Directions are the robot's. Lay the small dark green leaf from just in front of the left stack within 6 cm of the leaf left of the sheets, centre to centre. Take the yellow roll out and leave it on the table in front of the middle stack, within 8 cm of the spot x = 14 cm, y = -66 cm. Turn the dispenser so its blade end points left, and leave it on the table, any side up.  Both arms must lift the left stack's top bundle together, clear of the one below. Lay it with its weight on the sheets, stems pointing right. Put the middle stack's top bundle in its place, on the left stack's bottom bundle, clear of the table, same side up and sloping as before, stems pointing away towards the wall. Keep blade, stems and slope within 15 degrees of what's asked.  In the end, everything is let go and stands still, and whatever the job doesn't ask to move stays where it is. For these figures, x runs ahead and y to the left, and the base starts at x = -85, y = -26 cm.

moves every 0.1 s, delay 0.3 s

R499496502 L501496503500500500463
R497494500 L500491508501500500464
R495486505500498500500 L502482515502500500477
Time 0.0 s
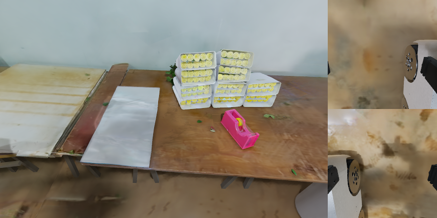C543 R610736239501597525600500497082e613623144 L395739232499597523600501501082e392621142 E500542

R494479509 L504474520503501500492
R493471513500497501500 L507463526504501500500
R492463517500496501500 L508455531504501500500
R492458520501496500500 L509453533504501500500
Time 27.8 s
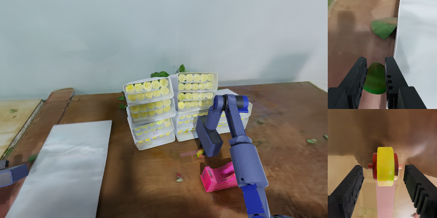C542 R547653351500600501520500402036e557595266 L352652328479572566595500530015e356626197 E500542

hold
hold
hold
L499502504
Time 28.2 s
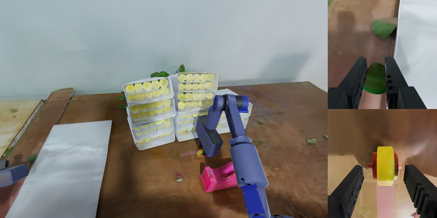C542 R547653351500600500520500402036e557595266 L352652328479572566595500530015e356626197 E500542

L497505508
L495509514
L493512519
L492513520
L492513520
L494512515
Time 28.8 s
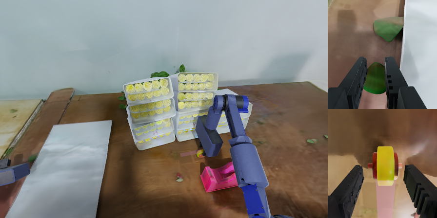C542 R547653351500600500520500402036e557595266 L349656332478572566595501531015e356626200 E500542

L496510510
L499509504
L500508501
L500504500500500499518
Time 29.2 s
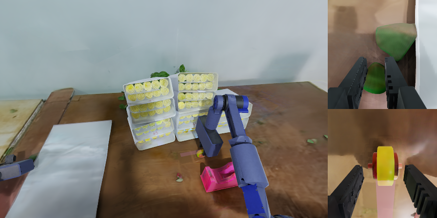C542 R547653351500600500520500402036e557595266 L345661339478572566595501531015e357626205 E500542

L501501500500500499518
L500500500500500500508
hold
hold
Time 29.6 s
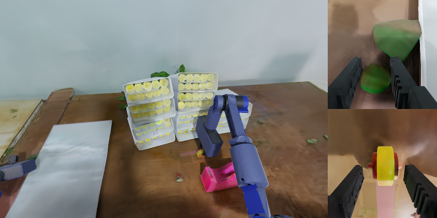C542 R547653351500600500520500402036e557595266 L346664340479572566595500531028e357626206 E500542

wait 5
R501496500 L501496498
R500492500 L502491497
R500481501 L503481494
R500472500 L503473491
R500470500 L504470490
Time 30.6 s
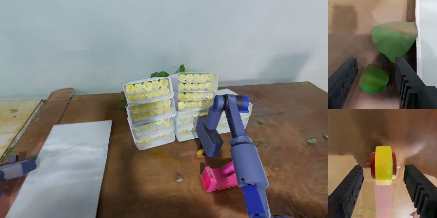C542 R547653351500600500520500402036e557595266 L346662340479572566595500530032e357626205 E500542

R500470500 L503470490
R500478501 L502479493
R500487501 L501488496
R500494500 L501495498
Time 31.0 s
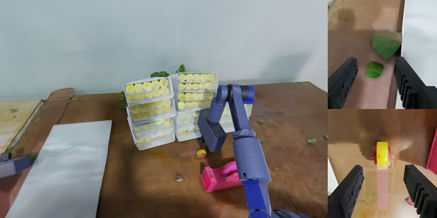C543 R547643351500600500519500402036e556592267 L348653337479572566595500530032e355625205 E500542

Re504502501
Re504502501
hold
hold
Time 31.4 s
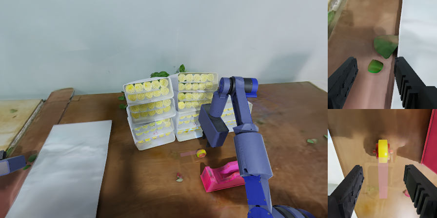C543 R547637351500600500520500402036e556590269 L349647335479572566595500530032e354624204 E500542

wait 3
R499499500 L503498500501501501500
R499498501502500501500 L507496501501502502500
R498495501504499502500 L515492501501505505500
R497493501505499502500 L523488502501507507500
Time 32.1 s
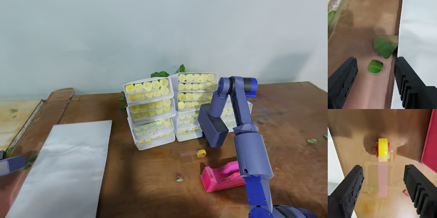C543 R547636351500600500520500402036e556590269 L349647335479572566595500530032e354624204 E500542

R495490502507499502500 L531484503502509510500
R494488503508499503500 L538480504503512512500
R493485503510498504500 L546476504504514514500
R492482504512498504500e502516488 L551473504504515515500
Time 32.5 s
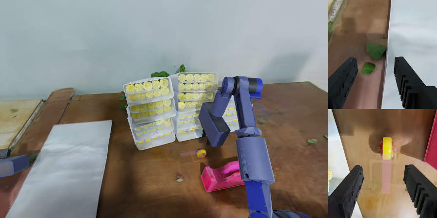C543 R546633352498600507520507402036e556593267 L356642335478568570597508522032e354624205 E500542

R491480504514498505500e503517486 L553472505504516516500
R491478504515497506500 L553471505505516516500
R490477504515497506500 L553471505504516516500
R489476505516498506500 L553471505504516516500
